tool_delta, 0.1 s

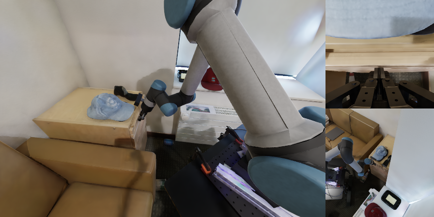R -124 543 540, -42 91 3, 7 0 100, 1. Camera 500, 3 64 77, 100 -5 0

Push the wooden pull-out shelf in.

R500500500500500500501
